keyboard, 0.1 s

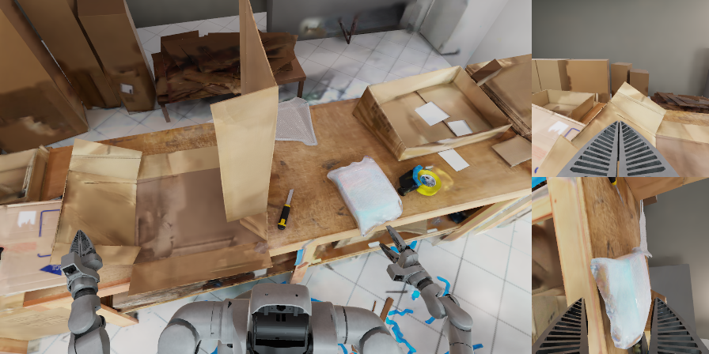R 534 1210 490, -25 37 89, 4 -92 39, 95. L -630 1004 410, -44 21 87, 89 -1 46, 0. Camera 1309, 1 84 55, 100 -2 0

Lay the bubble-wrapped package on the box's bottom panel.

R> d5 f1 w3 l1 L> d3 r3 s1
